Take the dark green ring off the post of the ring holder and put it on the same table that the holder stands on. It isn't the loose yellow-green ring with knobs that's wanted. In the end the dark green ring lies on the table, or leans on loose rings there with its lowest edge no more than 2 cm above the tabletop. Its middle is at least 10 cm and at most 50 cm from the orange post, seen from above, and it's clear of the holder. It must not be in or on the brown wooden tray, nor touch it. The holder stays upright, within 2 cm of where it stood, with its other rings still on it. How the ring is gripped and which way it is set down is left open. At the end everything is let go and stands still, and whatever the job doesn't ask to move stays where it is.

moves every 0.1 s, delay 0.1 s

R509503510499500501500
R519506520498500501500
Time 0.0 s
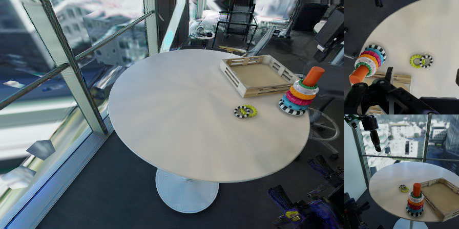C546 R594544338510598517403514480088e655454231

R528509530497500502500
R534511538497499502500
R536511542497499502500
R526508533498498501500
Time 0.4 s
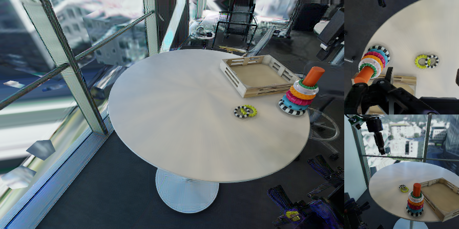C546 R601547344509599514402511482088e655453234

R524506534498498501500
R524506536498498501500
R528506540497498502500
R524505534
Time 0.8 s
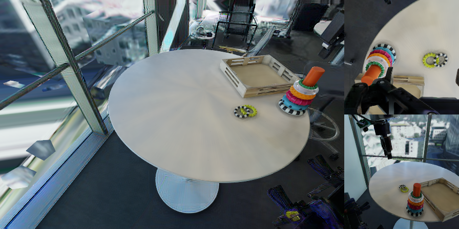C546 R609550352507599511402509481088e653452240

R525506536498498501500
R525508537498498502500
R528509540497498502500
R523507534498499502500
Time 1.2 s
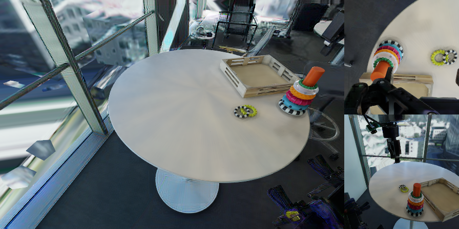C546 R617553361505600508402507481088e652451247

R523509535497499502500
R523511536497499503500
R526513540497498503500
R520511533498498503500
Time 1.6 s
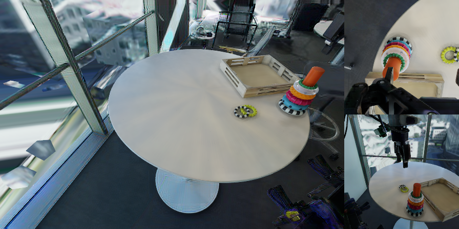C546 R625556369505600505402505481088e651451255

R520514533498499503500
R517515530498499503500
R516515529498499503500
R516514528498499503500
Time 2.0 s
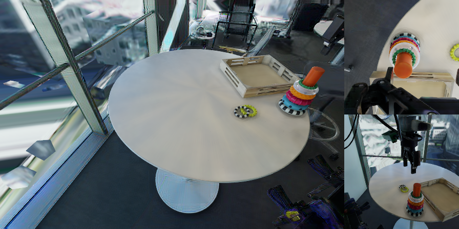C546 R631560376503600502402503481088e649452264

R513512525499499503500
R509508521
R506507517
R504507513
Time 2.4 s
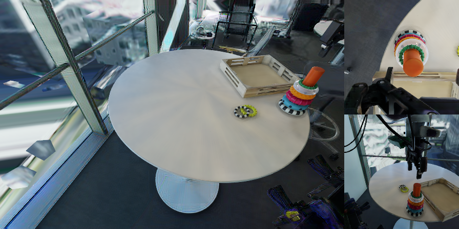C546 R635565380502600500402502482088e648453270

R504507512
R504508511
R504508511500498502500
R504508511
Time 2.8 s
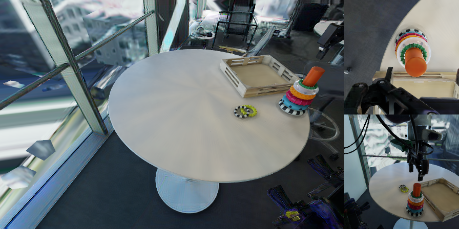C546 R636567382502600500402502481088e648453273

R504506510
R503503510
R502500509
R502499509
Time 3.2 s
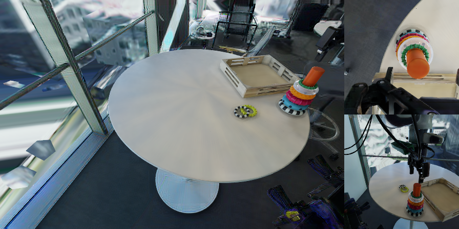C546 R636569382502600499402501481088e648454274

R502498508
R502498508
R502499507
R501500505
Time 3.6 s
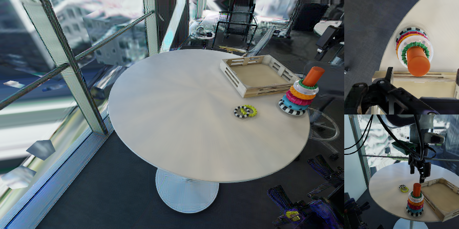C546 R636569383500600499402500480088e648454275

R500501502
hold
hold
hold
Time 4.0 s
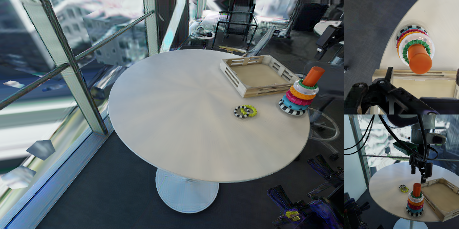C546 R637569384500600500402500480088e648454276

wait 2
R499512500
R499525500
R499540499
R499548498
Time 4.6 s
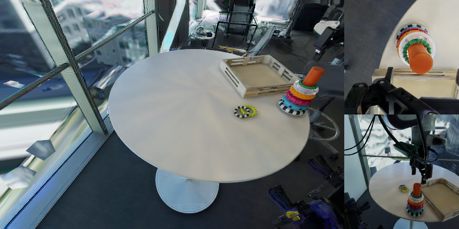C546 R637572385500600500402500480088e647455277

R499548496
R499541496
R499533496
R499525496
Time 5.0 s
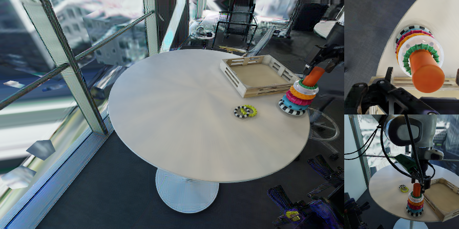C546 R637585385500600500402500480088e645457284

R499519496
R499515496
R499513496
R499509495
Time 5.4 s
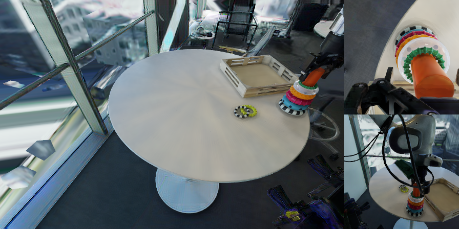C546 R637591386500600500402500480088e645459288

R499509495
R499509495
R499510495
R499510494
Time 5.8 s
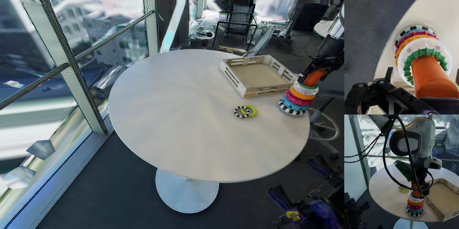C546 R637594386500600500402500480088e644460289

R499508494500500500460
R499505494500500500460
R499504494500500500460
R499504494500500500460
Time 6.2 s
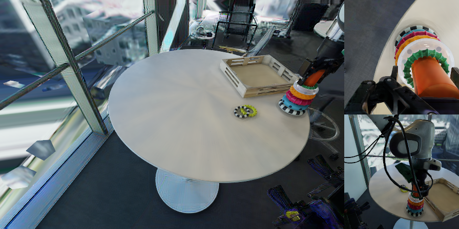C546 R637595386500600500402500480070e644460290

R499504494500500500460
R500504493499500500460
R500504493499500500460
R500503493499500500460
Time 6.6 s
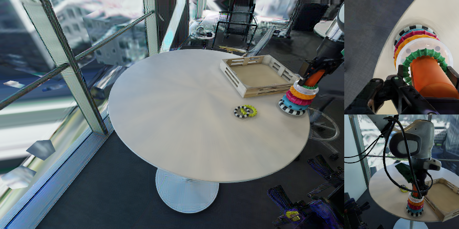C546 R636595386500600500402500480061e644460290

R501503493
R501503493
R501503494
R501503494
R501503494
R501503494
R501503494
R501503494
R501503494
R501503494
R501503494
R501503494
R501503494
R501503494
R501503494
R501503494
R501503494
R501494494
R501485494
R501469495
R501452496
R501434497
R501421498
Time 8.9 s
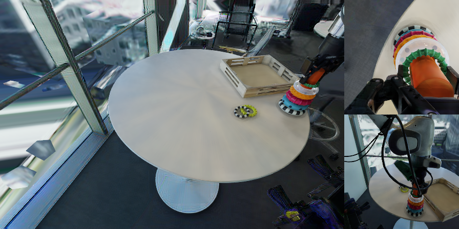C546 R636590385499600500402499480061e645459287

R494423489
R488429480
R480455469
R475477463499502498490
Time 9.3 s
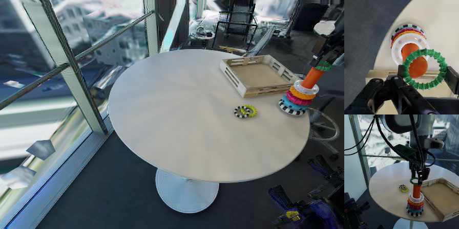C546 R633572384498600501402498478061e647455276

R473495458499502497490
R474508457499502497490
R475513460500503497490
R476515465501503498490
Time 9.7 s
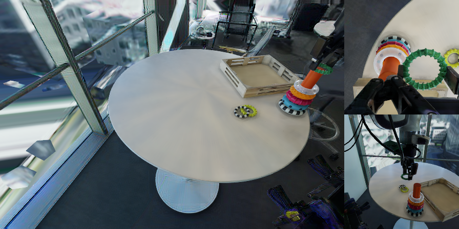C546 R624572373498600498403498478061e647453269

R478519468502503498490
R480521471502502498490
R480523473503502498490
R482526476503502498490
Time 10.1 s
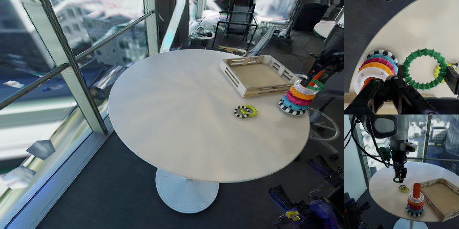C546 R617581363499600498402498478061e646452267

R482529478502502499490
R483532481502502499490
R485536486502502499490
R486540490501503499490
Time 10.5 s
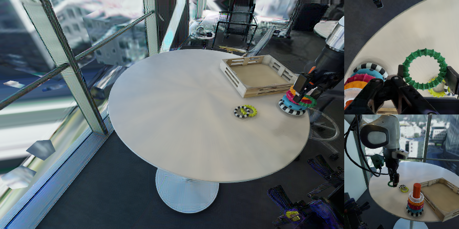C546 R613591355499600499403499478061e644453268

R487542492501503499490
R489544496
R490545499
R492544502
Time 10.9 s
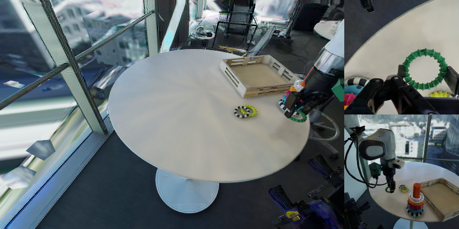C546 R610604350499600499402499479061e641455276

R493532504
R494528506
R494523508
R494520509
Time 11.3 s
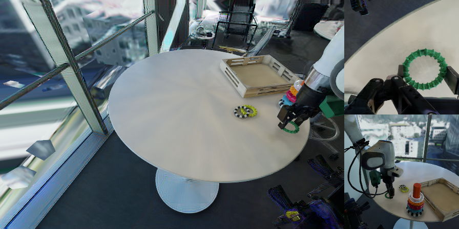C546 R610615349499600499402499479061e637459285

R493518510
R493515511
R493510511
R493508511
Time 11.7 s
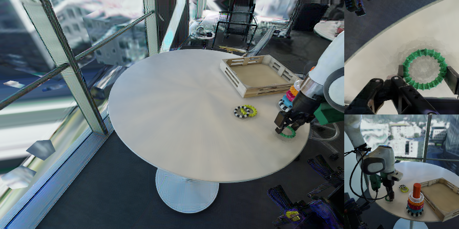C546 R610621348499600499402499479061e635462290

R494507511
R494507511
R494508511
R494508511
